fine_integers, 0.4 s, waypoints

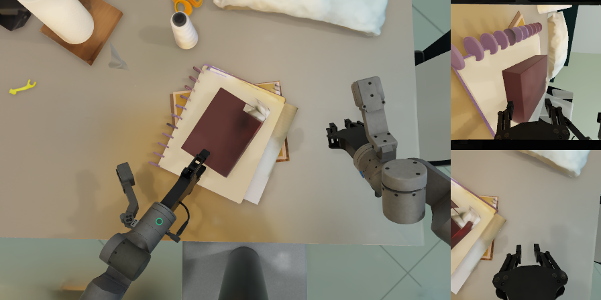R 414 -207 111, 52 11 -85, 22 -98 0, 25. L 341 89 72, 73 -50 -47, 43 -21 88, 63. Camera 295 -4 861, 9 5 -99, 0 -100 -5
41437,-20708,11056,-29491,-3310,-8426,2527,34094,8854,7183,18327,10475,5542,6270

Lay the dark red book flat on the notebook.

41423,-20693,11030,-29486,-3318,-8433,2586,30237,11505,8698,17732,10247,5733,6244
